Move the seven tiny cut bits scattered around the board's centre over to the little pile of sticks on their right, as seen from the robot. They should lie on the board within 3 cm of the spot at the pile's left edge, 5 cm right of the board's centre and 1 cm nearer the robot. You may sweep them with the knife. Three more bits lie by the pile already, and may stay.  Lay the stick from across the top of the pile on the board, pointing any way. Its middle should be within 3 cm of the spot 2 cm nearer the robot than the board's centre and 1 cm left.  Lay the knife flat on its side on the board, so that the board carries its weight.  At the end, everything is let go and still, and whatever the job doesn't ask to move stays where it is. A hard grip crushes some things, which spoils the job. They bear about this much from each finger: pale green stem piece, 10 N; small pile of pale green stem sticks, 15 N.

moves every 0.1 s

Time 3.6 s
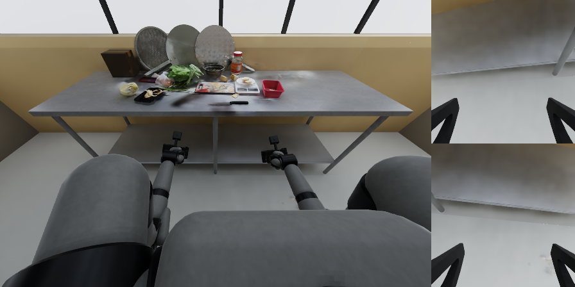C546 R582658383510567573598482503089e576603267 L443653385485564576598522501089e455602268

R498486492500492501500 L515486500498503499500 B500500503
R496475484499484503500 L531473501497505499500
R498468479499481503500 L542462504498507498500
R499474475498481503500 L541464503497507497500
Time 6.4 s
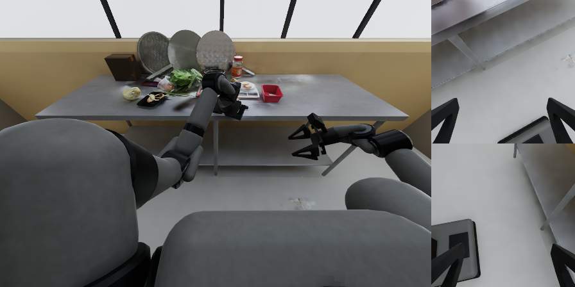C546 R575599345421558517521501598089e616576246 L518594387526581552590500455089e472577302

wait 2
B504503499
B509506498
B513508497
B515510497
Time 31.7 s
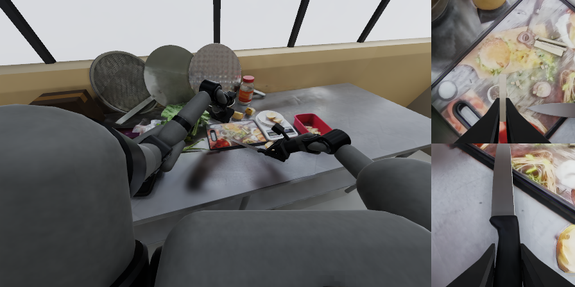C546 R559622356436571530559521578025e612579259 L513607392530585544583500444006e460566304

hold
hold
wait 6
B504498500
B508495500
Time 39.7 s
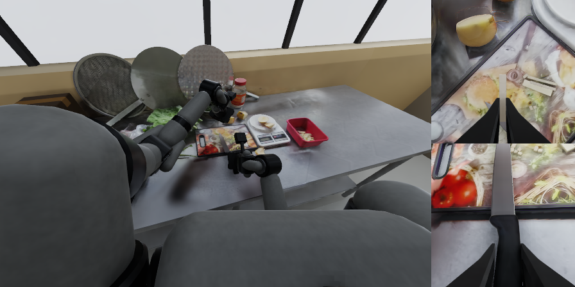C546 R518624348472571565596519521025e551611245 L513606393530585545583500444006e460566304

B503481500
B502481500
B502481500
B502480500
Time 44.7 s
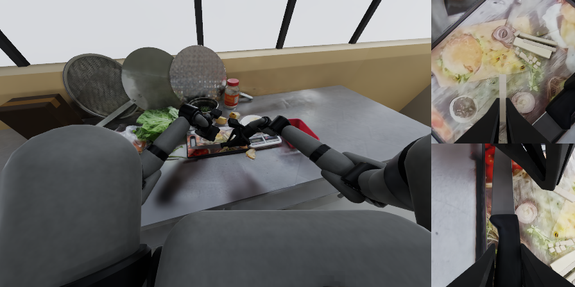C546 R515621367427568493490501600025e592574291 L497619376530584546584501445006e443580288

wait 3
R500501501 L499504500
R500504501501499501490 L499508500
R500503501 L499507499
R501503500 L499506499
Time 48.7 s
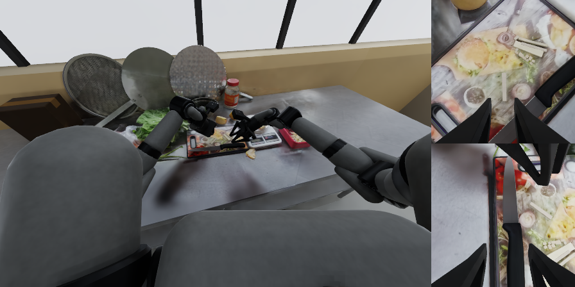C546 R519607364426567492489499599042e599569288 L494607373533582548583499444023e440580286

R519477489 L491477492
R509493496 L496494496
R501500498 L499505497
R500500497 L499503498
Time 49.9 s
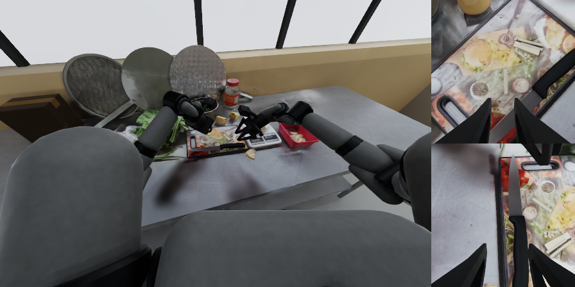C546 R523603362427568493489499599042e603566286 L492603372533581549583500444023e439579285

hold
hold
hold
hold
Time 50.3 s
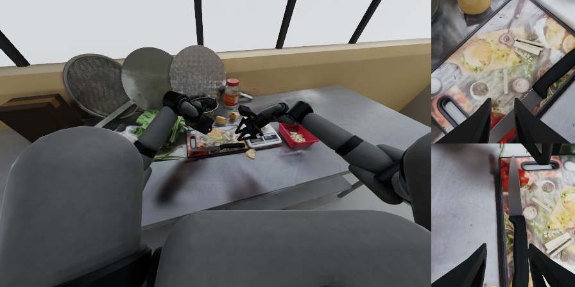C546 R523603362427568493489499599042e603566286 L492603372533581549583500444023e439579285

hold
hold
hold
hold
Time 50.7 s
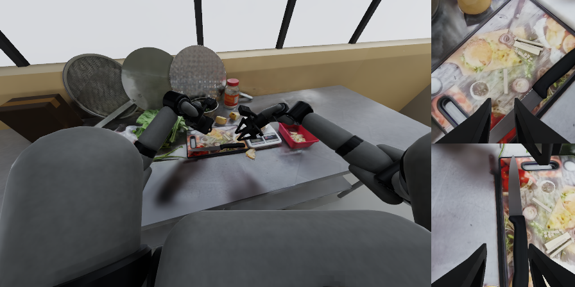C546 R523603362427568493489499599042e603566286 L492603372533581549583500444023e439579285

done
